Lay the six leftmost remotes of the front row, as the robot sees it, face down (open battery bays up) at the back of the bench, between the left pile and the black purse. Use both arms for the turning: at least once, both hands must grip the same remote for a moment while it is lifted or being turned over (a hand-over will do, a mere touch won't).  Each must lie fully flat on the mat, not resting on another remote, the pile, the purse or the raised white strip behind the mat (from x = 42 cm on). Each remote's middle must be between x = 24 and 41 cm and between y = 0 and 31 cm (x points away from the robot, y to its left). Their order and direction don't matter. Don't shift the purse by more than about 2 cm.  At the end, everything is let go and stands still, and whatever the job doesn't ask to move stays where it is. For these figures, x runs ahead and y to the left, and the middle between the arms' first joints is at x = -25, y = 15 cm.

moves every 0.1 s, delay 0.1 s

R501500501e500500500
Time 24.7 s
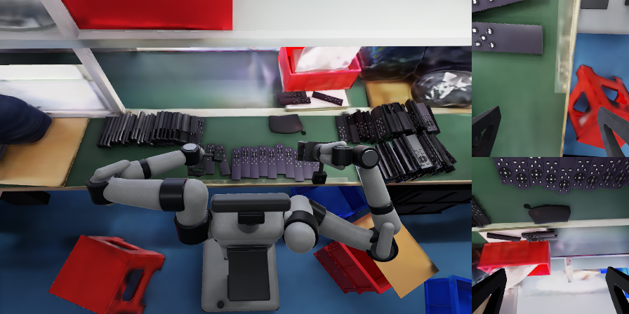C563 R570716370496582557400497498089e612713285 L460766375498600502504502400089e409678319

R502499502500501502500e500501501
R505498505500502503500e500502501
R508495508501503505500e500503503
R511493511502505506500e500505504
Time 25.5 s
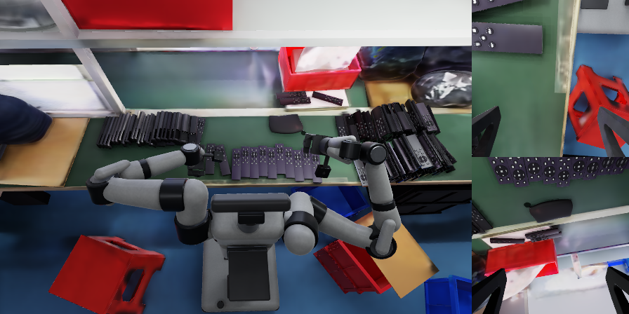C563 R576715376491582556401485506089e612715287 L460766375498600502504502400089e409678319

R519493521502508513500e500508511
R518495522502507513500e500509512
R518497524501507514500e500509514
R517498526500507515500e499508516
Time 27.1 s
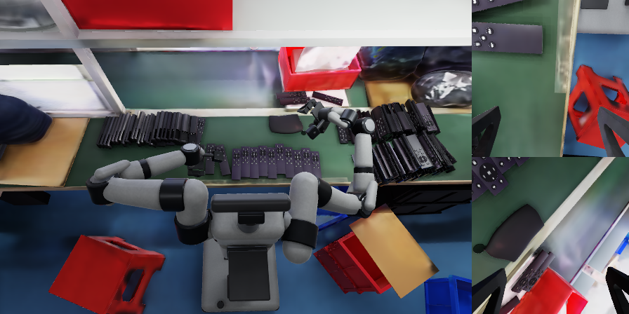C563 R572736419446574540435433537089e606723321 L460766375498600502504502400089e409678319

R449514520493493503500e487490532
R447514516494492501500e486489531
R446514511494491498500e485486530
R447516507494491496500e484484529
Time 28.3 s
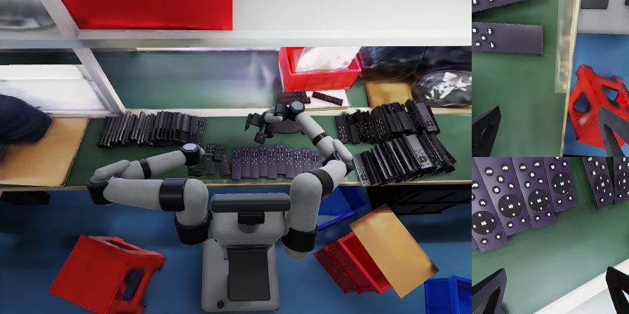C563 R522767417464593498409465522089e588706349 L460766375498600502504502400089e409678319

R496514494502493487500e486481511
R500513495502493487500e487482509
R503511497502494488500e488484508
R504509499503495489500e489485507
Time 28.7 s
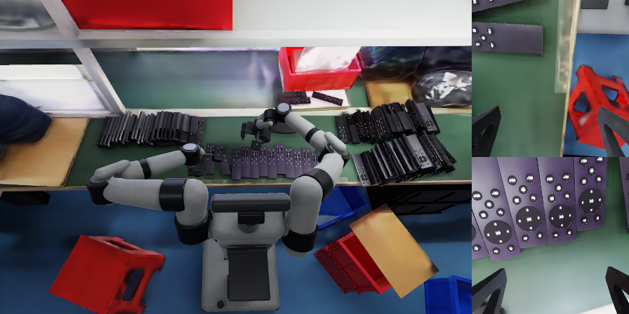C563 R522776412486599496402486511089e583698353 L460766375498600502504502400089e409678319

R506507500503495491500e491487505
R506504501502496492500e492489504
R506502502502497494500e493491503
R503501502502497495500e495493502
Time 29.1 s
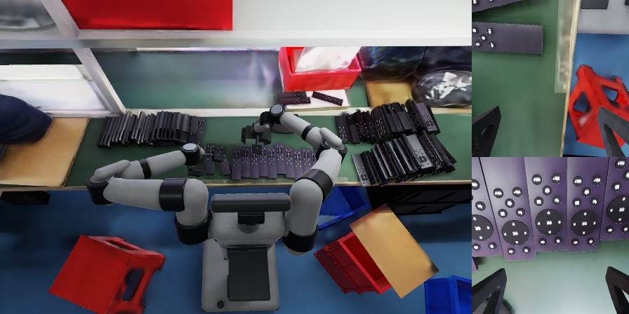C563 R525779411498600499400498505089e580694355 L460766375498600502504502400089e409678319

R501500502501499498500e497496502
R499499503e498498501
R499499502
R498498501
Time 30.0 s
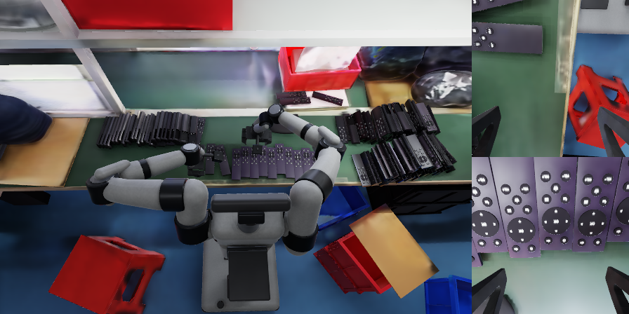C563 R525779412500600500400500504089e578693355 L460766375498600502504502400089e409678319

hold
hold
R497501506501500500460 L501501502500505500469
R494502511501500500460 L502502504500510500469
R486509516500499500460 L502503508499516500483
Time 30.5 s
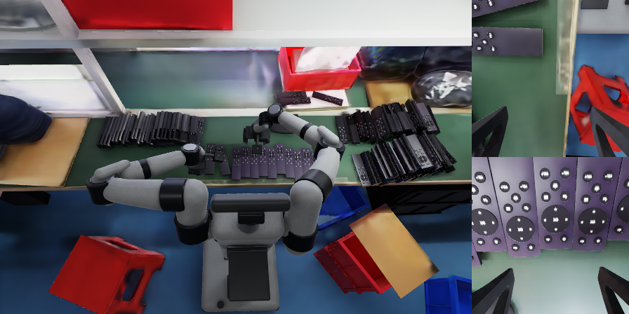C563 R525779413500600500400500504065e577694356 L462766375499600502499502400066e409678319

R479515517499499500460 L502505513500518501500
R476523511499499500462 L503506515500519501500e506495508
R475526507499498501477 L507507514499520500500e507496510
R482526504 L506504517500520500500
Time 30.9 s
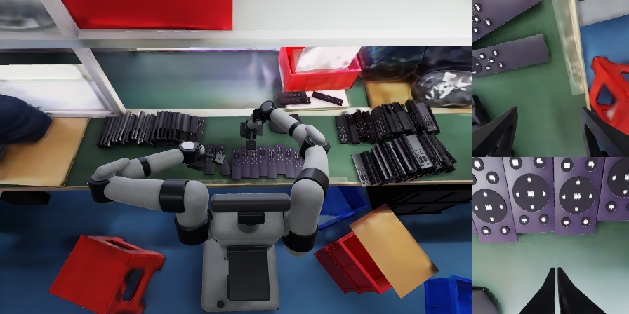C563 R518786422501600502400501505000e565699360 L463769380499600500470500405058e410677321

R488526501 L505504518501520500500
R493520498 L505506515500520500500
R496514497 L505507515500520501500
R497511497 L506509514499520501500
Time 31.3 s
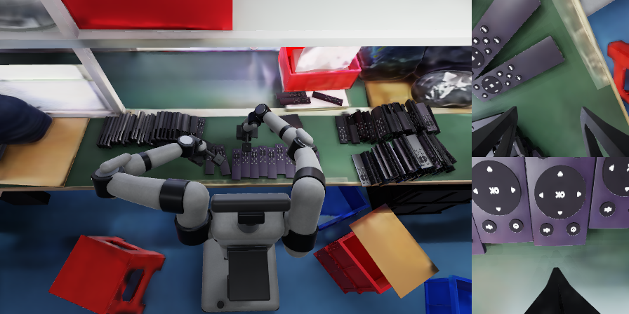C563 R515793423500600501400500504000e558704362 L465771387499600502444501417058e412679325

R499512497 L506509513499520500500
R499510494 L505509514499520500500
R499505493 L505510513499519500500
R500502490 L506511513500519500500
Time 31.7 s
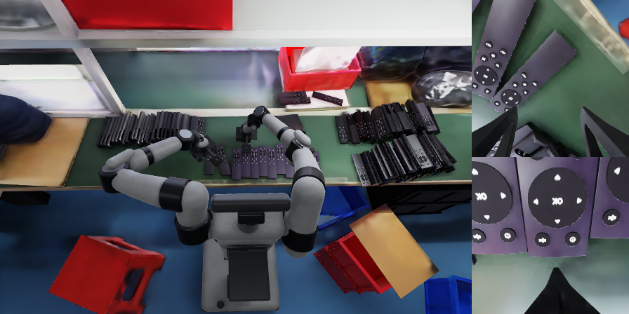C563 R514796422500600501400500503000e558706361 L467774392500600501423501437058e414682330

R500502487 L507511512500520500500
R504502482 L507511512499520500500
R504501478 L507511513500520500500
R504502474 L507513512500520499500
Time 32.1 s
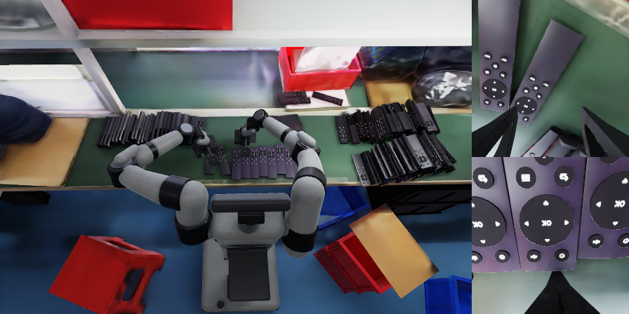C563 R512795417499600502400498503000e563706360 L468777396499600501409499458058e417687335

R505504472 L507514510499520499500
R504505472 L506514507499520499500
R504506472 L506513505500520499500
R500500500500500500500 L500500500500500500500
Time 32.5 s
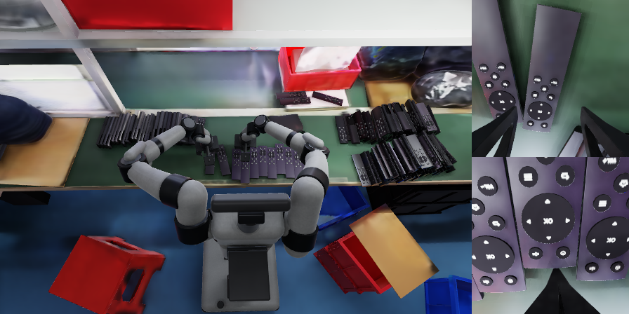C563 R513795411499600504400498504000e570705358 L469783400499600501401500489058e421691340

R500500500500500500500 L500500500500500500500
R503501504 L497500500500504501500
R498502493 L499502502
R500502497 L502501501
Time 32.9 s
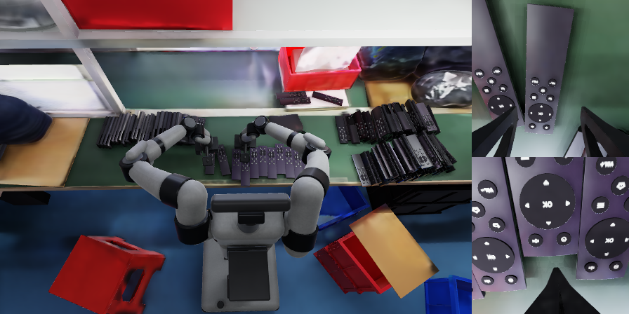C563 R513794411499600504400498504000e571704357 L469783400499600501401499490058e422692341

R501501497
R501501497
R500502497
R499502498
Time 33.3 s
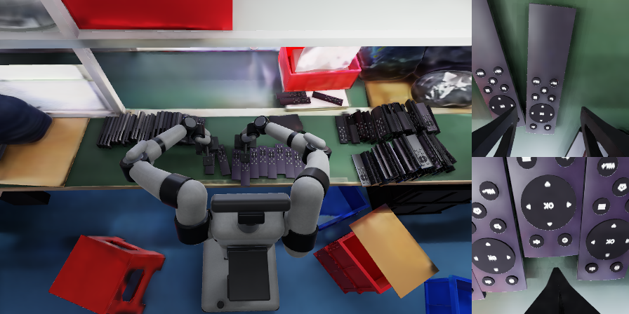C563 R513794411499600504400498504000e571704357 L469783400499600501401499490058e422692341

R500501498
hold
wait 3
R502504498498498499500
R504507496496497498500
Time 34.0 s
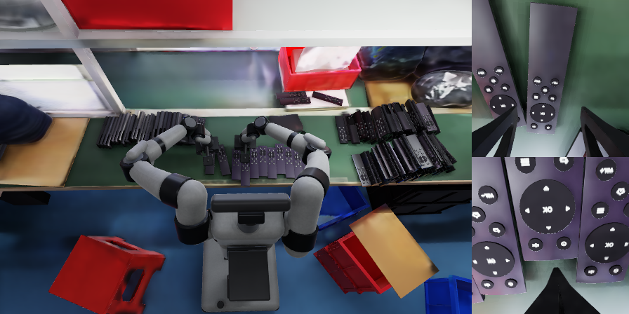C563 R513795410499600503400499504000e570705357 L469783400499600501401499490058e422692341

R504507495497498498500
R499503495
R499500494
R499499492
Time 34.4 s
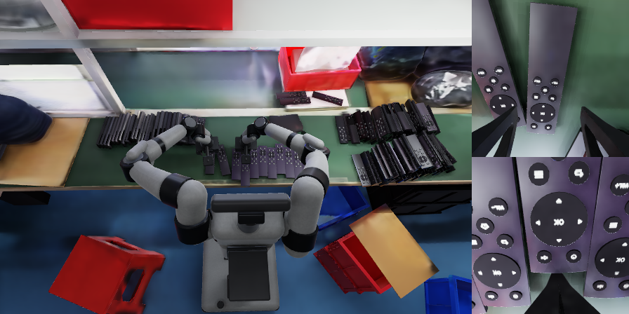C563 R513796408500600501400500502000e570705357 L469783400499600501401499490058e422692341

R502500490
R503500490
R502499492
R502498494
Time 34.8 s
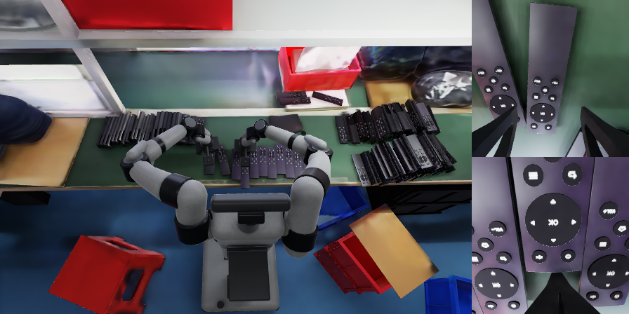C563 R513796405499600500400499502000e573705356 L469783400499600501401499490058e422692341

R502497496
R502495497
R502485500
R501475503
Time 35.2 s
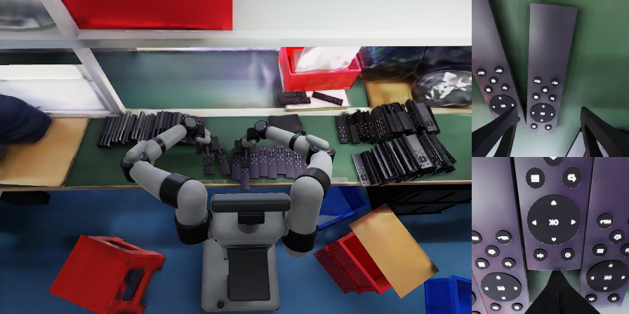C563 R513794402500600499400500502000e575702356 L469783400499600501401499490058e422692341

R513469510
R525470513
R536479515
R533487515
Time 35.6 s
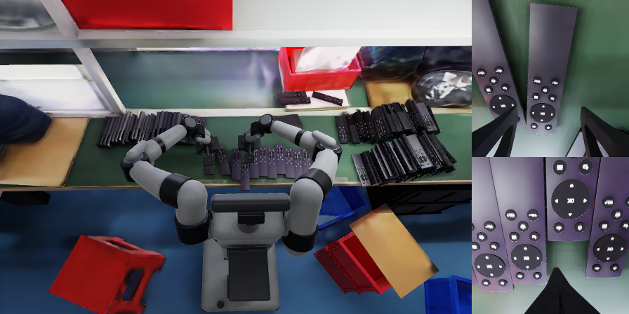C563 R521784406501600499400501502000e578697355 L469783400499600501401499490058e422692341

R525493512
R515496508
R513496508
R513496508
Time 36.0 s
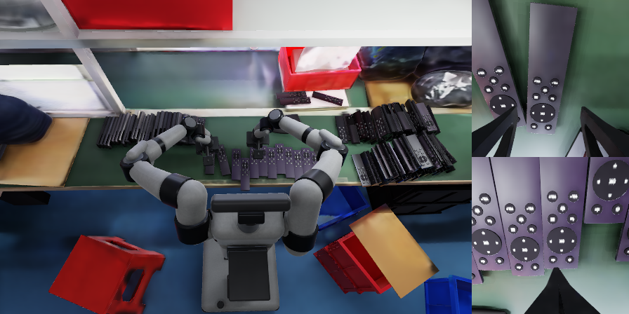C563 R527783407501600498400501502000e581695354 L469783400499600501401499490058e422692341

R515496510
R514496509
R510497507
R508497506
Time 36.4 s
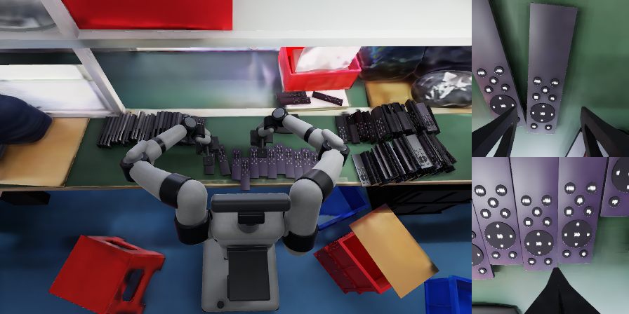C563 R531783409500600499400500502000e582694354 L469783400499600501401499490058e422692341

R506497506
R506497506
R507497506501501500500
R508497506
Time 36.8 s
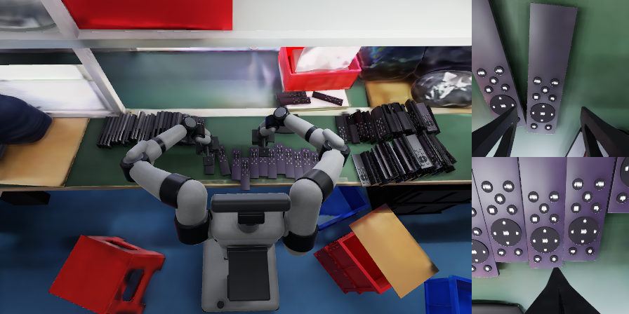C563 R533783410501600499400501502000e582694354 L469783400499600501401499490058e422692341

R507497506
R505497505
R503497504
R502497504
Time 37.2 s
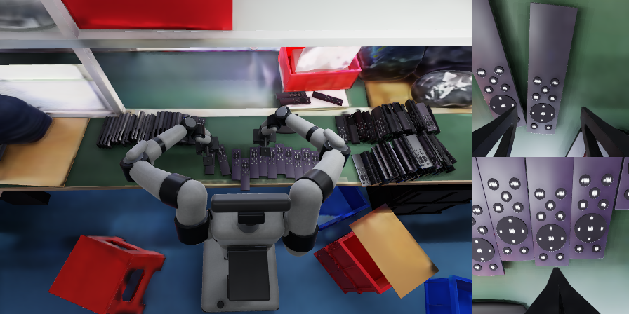C563 R535783411501600499400501503000e582694353 L469783400499600501401499490058e422692341

R501497504
R501497504
R501498503
R500499502
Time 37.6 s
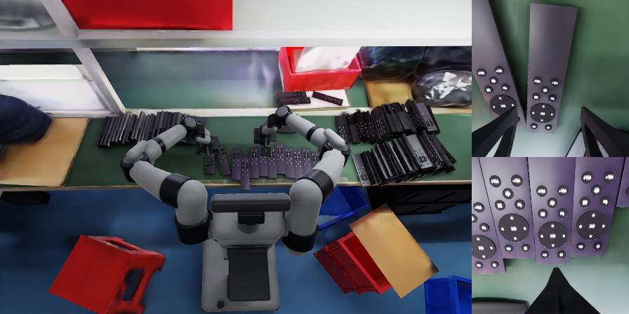C563 R535782411501600499400501503000e582694353 L469783400499600501401499490058e422692341

hold
hold
hold
hold
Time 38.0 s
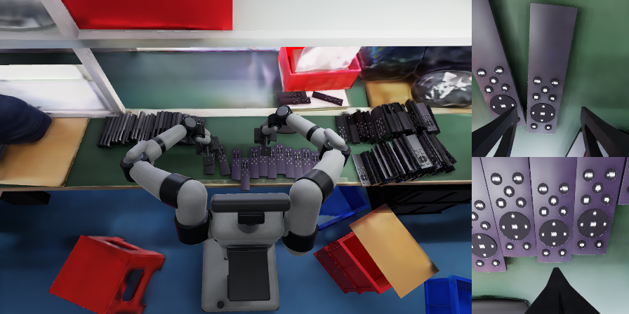C563 R535782412501600499400501503000e581694354 L469783400499600501401499490058e423693342

R501503512 L501510499500503499500
R502506524 L502520499500506499500
R500518525 L502524497499507500500
R495532516 L503521497499507500500
R494531507 L503513500500505499500
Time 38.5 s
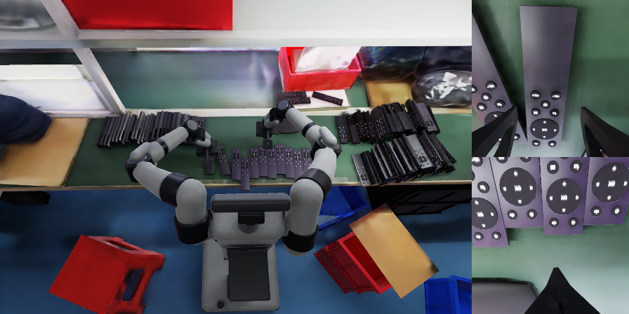C563 R538787423502600502400502504000e574698358 L470791400500600500400500499058e424697343

R493524500 L501511501
R493517499 L499513501
R496515498 L500512499
R498516495 L501510498
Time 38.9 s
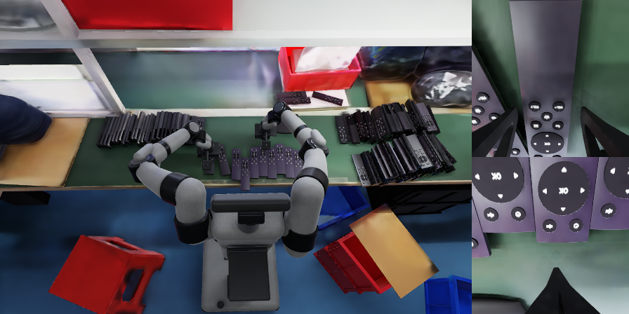C563 R537793424501600501400501503000e568703360 L470795400501600500400501500058e426700344

R498511494 L500504500501500500493
R497506493 L499501501501499500493
R497503492 L499500501500499501478
R497502490 L498500500500500501482
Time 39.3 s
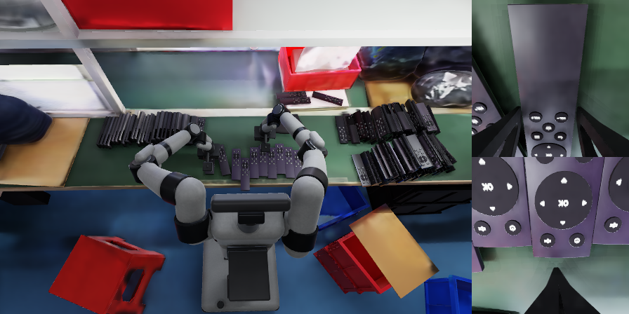C563 R536795422500600500400500502000e569704359 L470797400501600500400501501041e426702344

R501502486 L499500500500500501491
R502501483 L499500500500500501492
R502501481 L499500500500500500492
R503501481
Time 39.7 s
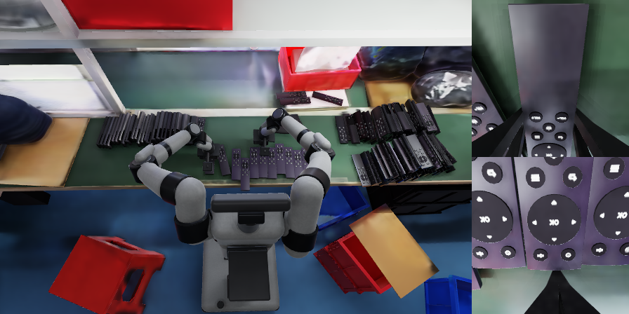C563 R535795418499600500400499502000e574704357 L470797400501600500400501500041e426701344

R502502480 L497497500
R502502480 L496494500
R501501481 L496485501
R502501483 L499477501
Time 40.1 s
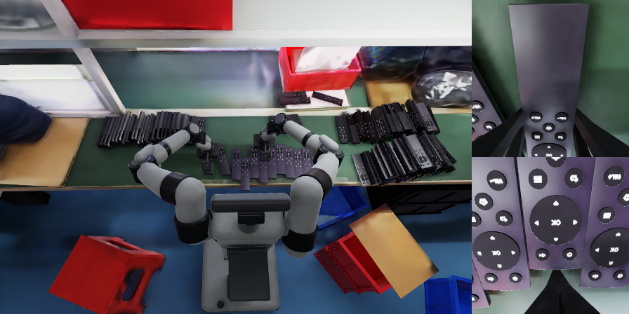C563 R535795410500600501400500502000e581702353 L469795400501600500400501499041e425700343

R502502487 L503473501499499496490
R501502491 L505475500498497492490
R501499494 L504477500496495487490
R500496494 L507476501494495484490
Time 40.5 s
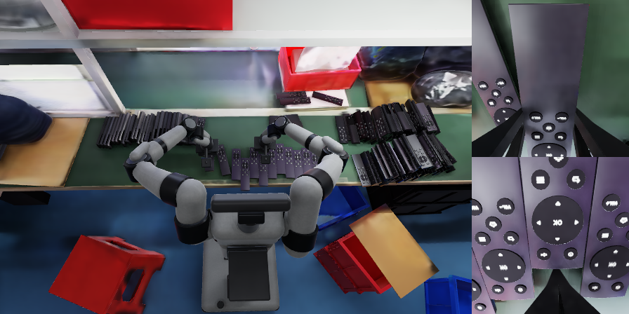C563 R536795408500600501400500503000e583700352 L472785399511599497401511496041e423696342

R500486497 L509476502494494483490
R500477500 L508478501494493483490
R500473500499502504540 L510479500494493482490
R500474498498505508540 L511480501494493483490
